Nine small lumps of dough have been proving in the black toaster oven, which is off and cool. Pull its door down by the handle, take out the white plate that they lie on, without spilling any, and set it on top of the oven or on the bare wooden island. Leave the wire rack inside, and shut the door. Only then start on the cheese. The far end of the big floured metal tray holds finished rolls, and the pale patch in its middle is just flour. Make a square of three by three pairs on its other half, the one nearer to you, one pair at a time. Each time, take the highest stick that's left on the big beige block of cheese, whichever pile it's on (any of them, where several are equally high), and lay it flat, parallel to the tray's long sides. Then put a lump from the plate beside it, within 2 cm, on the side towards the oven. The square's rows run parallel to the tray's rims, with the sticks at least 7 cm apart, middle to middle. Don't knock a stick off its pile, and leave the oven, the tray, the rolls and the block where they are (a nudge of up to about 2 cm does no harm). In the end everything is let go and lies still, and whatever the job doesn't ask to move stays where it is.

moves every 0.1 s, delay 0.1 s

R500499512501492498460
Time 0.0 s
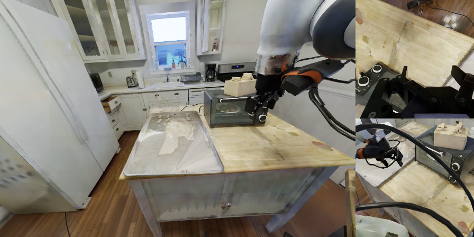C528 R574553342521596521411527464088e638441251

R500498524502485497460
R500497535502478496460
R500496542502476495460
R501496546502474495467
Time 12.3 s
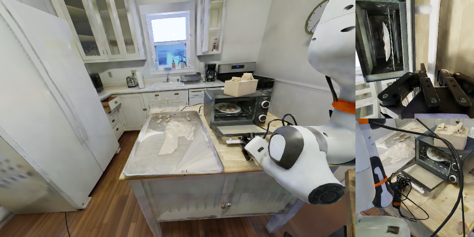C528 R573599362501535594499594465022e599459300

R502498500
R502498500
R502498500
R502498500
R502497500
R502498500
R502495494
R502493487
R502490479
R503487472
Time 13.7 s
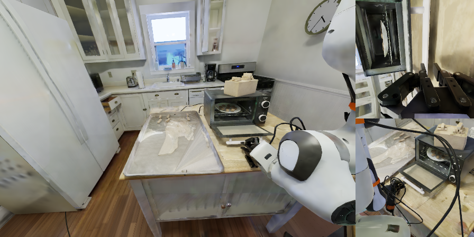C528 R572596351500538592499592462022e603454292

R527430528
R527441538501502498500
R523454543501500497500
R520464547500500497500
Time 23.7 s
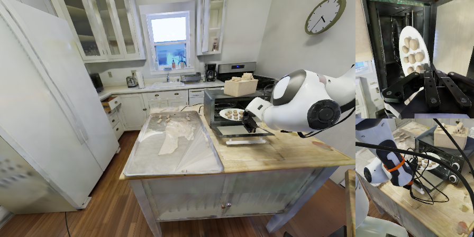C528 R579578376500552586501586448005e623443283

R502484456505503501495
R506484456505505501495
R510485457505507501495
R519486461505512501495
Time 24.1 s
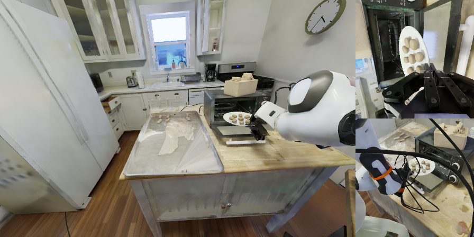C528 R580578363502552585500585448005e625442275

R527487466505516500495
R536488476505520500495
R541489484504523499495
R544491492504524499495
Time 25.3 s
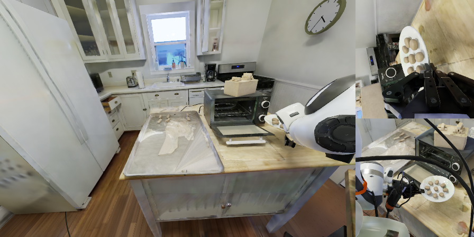C528 R619577349555549567468587463005e628441269

R542517503500524498495
R533528504500520499495
R525537505499517499495
R515542506499512499495
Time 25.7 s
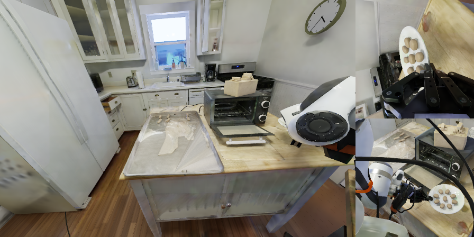C528 R631583347567551555460586469005e625442277

R507541508499507498495
R503538510500504498495
R500527510500502498495
R500522510
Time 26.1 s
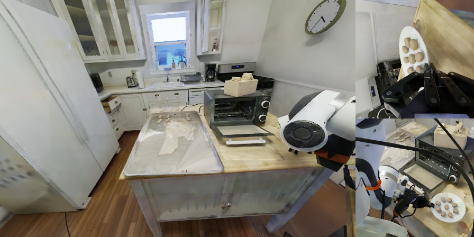C528 R633593347569552550457585470005e620446289

R500518510
R500516510
R500514510
R501513510
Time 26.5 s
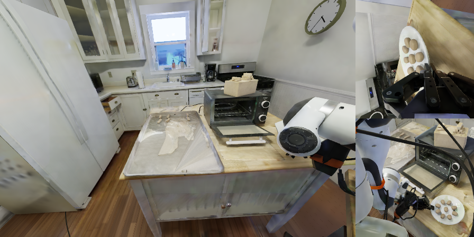C528 R633598347569553549457585470005e617449295

R501512510
R501512510501501498495
R501511510
R501508509
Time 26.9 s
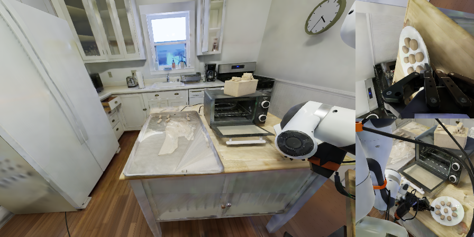C528 R633601347569553549457585469005e615451298

R501506509
R502504509
R502502509
R502502509
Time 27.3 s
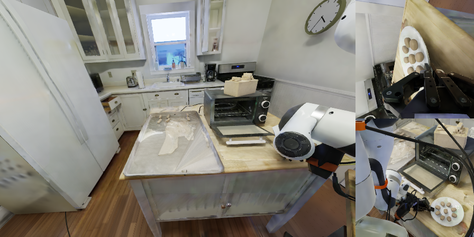C528 R633602347569553549457585469005e614452300

R502501509
R502501507
R501502505
R501501502
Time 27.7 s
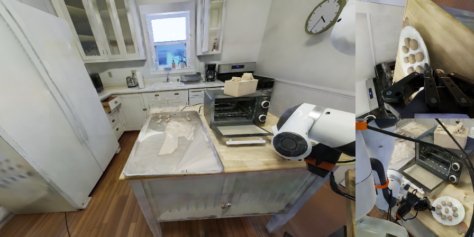C528 R633602349570552549458586470005e614453301

hold
hold
hold
hold
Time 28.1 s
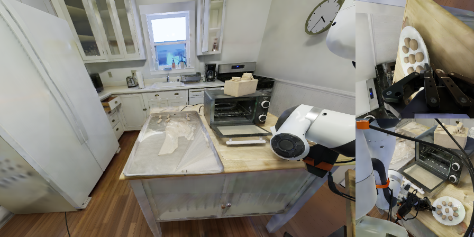C528 R633603349571551549458586471005e613453302

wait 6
R500498500500500500514
R500498500500500500510
R500498500500500500509
R499500499
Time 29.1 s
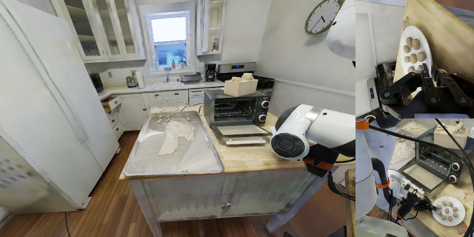C528 R633602350571551549458586471015e613453302

R499501498
R500502497
R500502497
R499502498
R499502498
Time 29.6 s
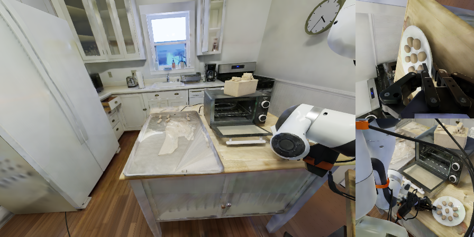C528 R634602350571551549458586471015e614453301

R498501499
R491499494
R484497489
R474491482
R467484477
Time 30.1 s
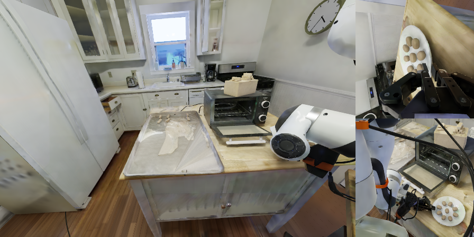C528 R630602348570552549458586470015e613452300

R461480479500496499500
R458477482501492499500
R457480488502487498500
R458482491502484497500
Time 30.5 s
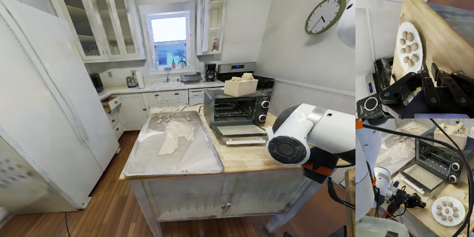C528 R617598343565552555459585468015e611450294

R457485495502483497500
R456488499502482497500
R454490503502481497500
R451491506503480497500
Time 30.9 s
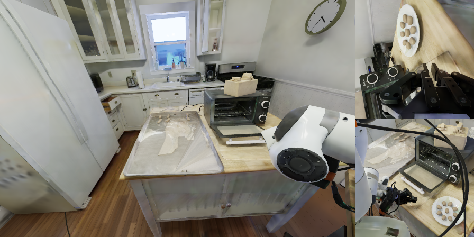C528 R604594341555550567467587463015e609449288

R449493508503480497500
R447494508503480498500
R446497508502480498500
R446499508502480497500
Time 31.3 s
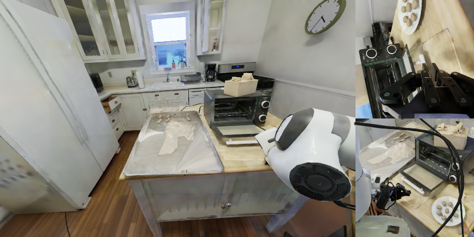C528 R592592343542548577474588460015e607449286

R446501508502480497500
R446504507502480497500
R445507507502480497500
R445508507503480497500
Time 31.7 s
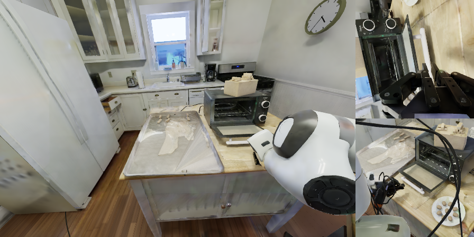C528 R575590345524545586485589457015e605450285

R445510507503480497500
R445511507502481497500
R447513510502484498500
R448514514501488498500
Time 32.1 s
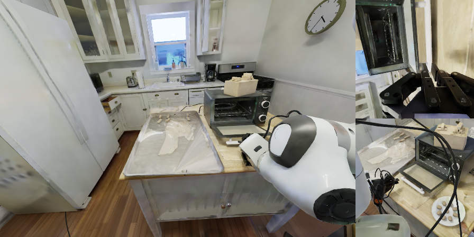C528 R560591347506543590495590457015e602452287

R460518522501493498500
R471521527500497498500
R481523529
R488521522
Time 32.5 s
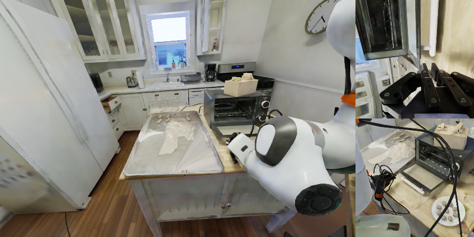C528 R551592353501542591498591458015e599455291

R492520519
R494518517
R496517516
R497517516
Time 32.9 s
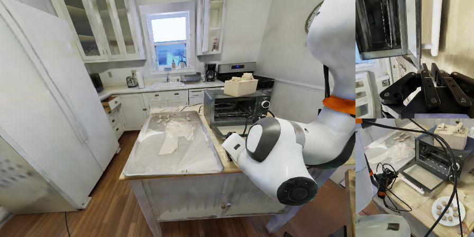C528 R550594357501541591499591459015e597458294

R497517514
R497517514
R496516514
R497516516
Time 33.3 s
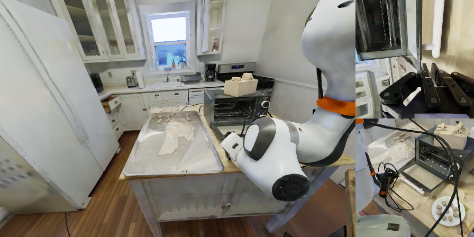C528 R550596359501541591499591459015e597459296

R497514515
R498512514
R498510513
R497509511
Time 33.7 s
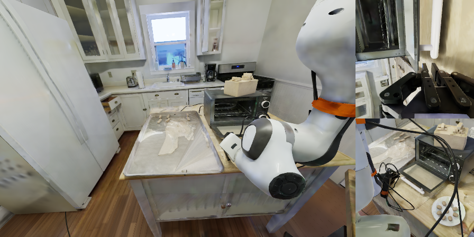C528 R550598360501542591500591458014e596460297

R497508510
R497507510
R498506509
R498505506
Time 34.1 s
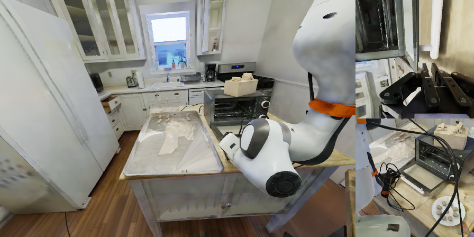C528 R550599362501542591499591458014e595461298

R499503502
R499501499
R499500496
R500500496
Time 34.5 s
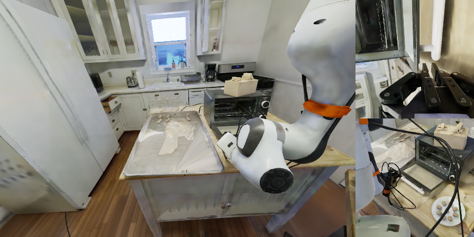C528 R549600364502542591499591458014e595462299

R500500496
R500500496
R500500496
R500500496
R500500496
R501500497
R501500498
R502499499
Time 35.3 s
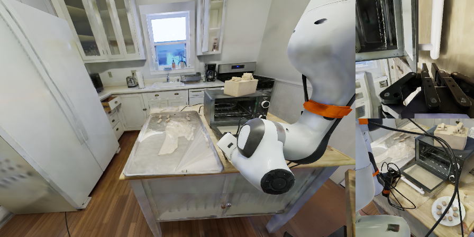C528 R549600363501543590500590457014e595462299

hold
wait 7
R501485502497500501500
R501471504493500501500
R502460508490500500500
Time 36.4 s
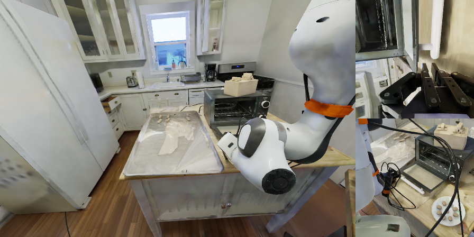C528 R548599363500545589499589455014e598459298

R504450514489501499500
R505444520489501499500
R505443524489501499500
R506447528489501499500
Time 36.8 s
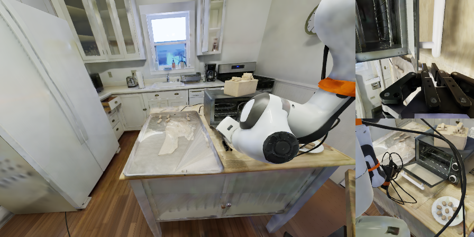C528 R548587366500556583499583444014e608451292

R506451531489501499500
R505456535489501500500
R503460539489501500500
R502465543488501500500
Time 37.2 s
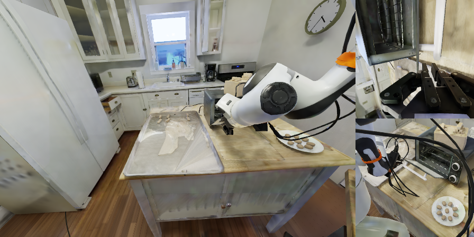C528 R550574373500566575499575434014e617446286

R501469546488500499500
R500474549488500499500
R500478551488500499500
R499484550489500500500
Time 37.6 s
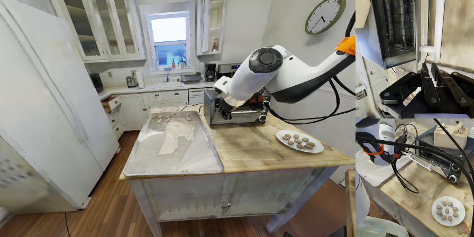C528 R550565384501574567499567426014e620445286

R498490547489500500500
R497497542490499500500
R496504531493499500500
R495507528494499500500
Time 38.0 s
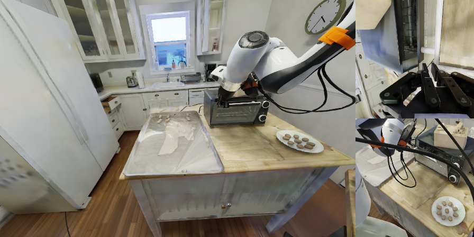C528 R551559394501580561498561420014e621446289

R496509524494500500500
R496509524494500500500
R496509523494500500500
R497510522494500500500
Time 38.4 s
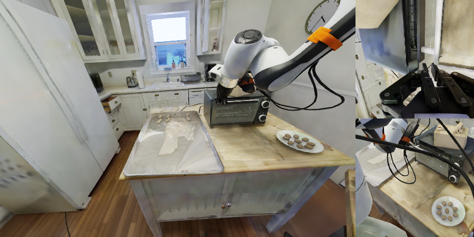C528 R551559399501582558499558418014e621447292

R497510520495500500500
R497510519495500500500
R497510518495500500500
R497510515495500500500
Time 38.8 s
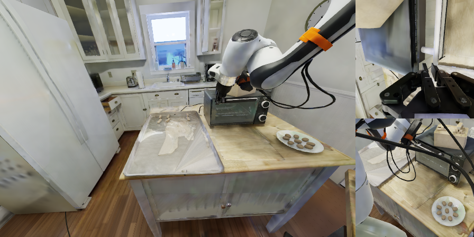C528 R551559402501583555499555417014e620447294

R497510513496500500500
R497510510497500500500
R497510508
R497510507
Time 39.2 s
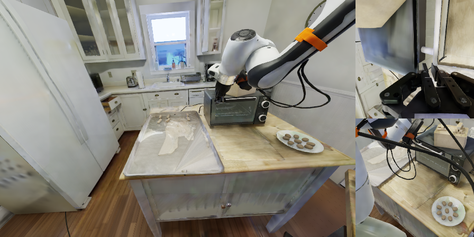C528 R551559403500584555499555416014e620448295

R497510507
R497509507
R498507506
R499503504
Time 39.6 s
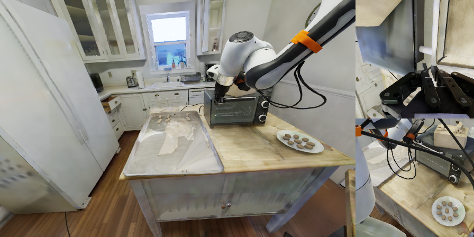C528 R550562404500585553499553415014e620449297

R501500503
R502498503
R503497503
R503497503
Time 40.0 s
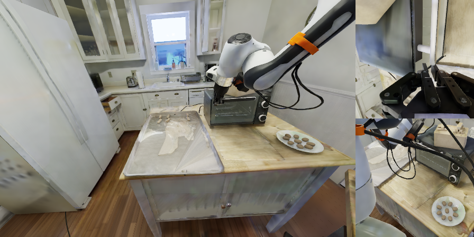C528 R549562404500585552499552415014e620449298

R502497503
R502497503
R502497503
R502497503
R502497503
R503487494
R503476484
R505462481499499499500
R507452477497497499500
R511449480494495498500
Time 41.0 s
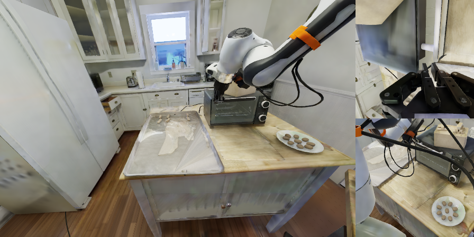C528 R550555404500586551499551414014e621448294

R515451483492494497500
R519455489491493497500
R520458494491492497500
R521461499491492498500
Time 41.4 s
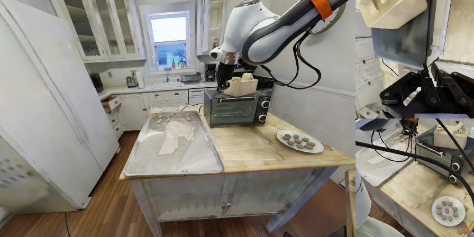C528 R554541403499590544504544411014e624445288

R522464501490492498500
R524467504490493498500
R526469506490493498500
R528473509490493498500
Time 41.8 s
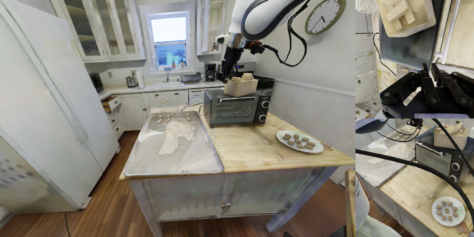C528 R562528407498594534513534407014e626444286

R530476511490493498500
R532481514490493498500
R531486517490493498500
R532491519490493499500
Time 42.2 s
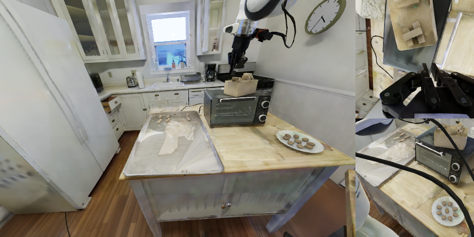C528 R574520412498597525521525405014e628444289

R531494521489493499500
R532497522489493499500
R532498523489493499500
R532499523489493499500
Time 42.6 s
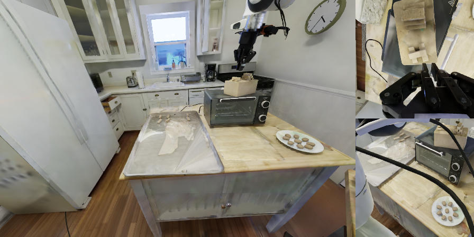C528 R586517419499599514529514405014e629447296

R531499524489493499500
R519500517493496500500
R516500516493496500500
R514500514494496499500
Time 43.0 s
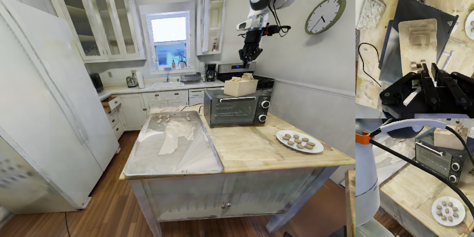C528 R597517425499600506535506406014e630451305

R514499513494497499500
R509500510496498499500
R508501509
R507501507
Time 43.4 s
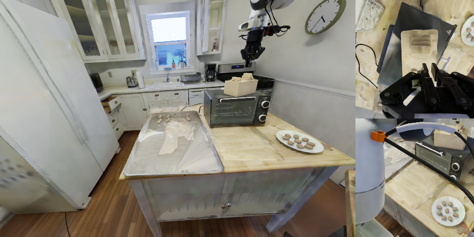C528 R602516428499600501538501408014e631455311

R507501506
R507501505
R506501504
R505502503
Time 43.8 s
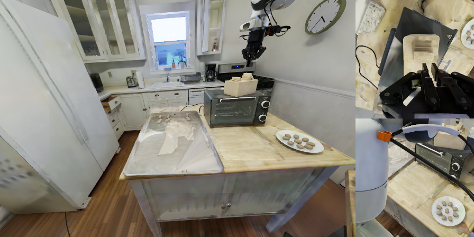C528 R605515430499600501539501408014e631456313

R505502503
R505502503
R503502501
R500502499
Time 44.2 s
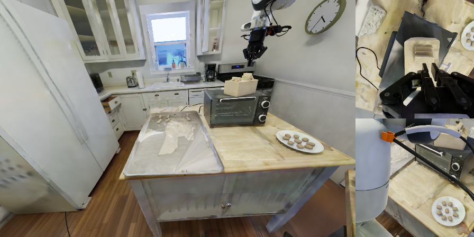C528 R607515432499600501539501408014e632457314

R498503498
R497503497
R497503497
R497503497
R497503497
R497502498
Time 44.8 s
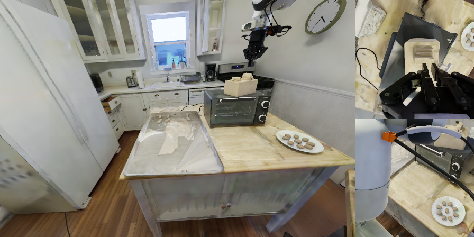C528 R607515432499600501539501408014e632458315

R498502498
R499501498
hold
R502501499
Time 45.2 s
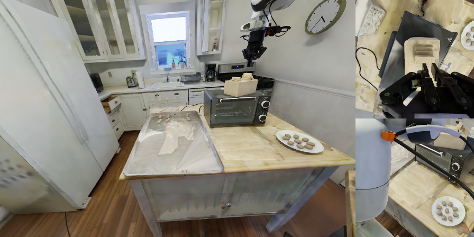C528 R606515432500600501539501408014e631458315

R502500499
R502500499
hold
hold
R501508499500501500540
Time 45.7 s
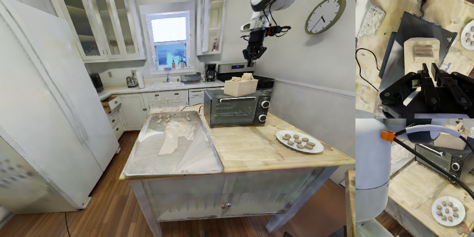C528 R607516432500600500538500407014e631458315

R501516500500502500540
R501522501500503500540
R500522503501503500539
R500519504502503500531
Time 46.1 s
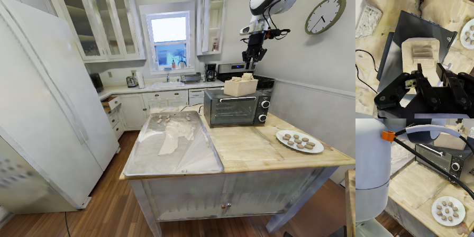C528 R607521431500600499535499407044e631458315

R500512504502502500522
R500509504502502500513
R500508504
R500508505
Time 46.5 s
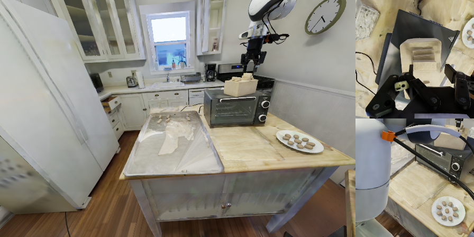C528 R607525431500600498533498406066e631458315

R500509505
R501509505502501500500
R501508505
R500505505
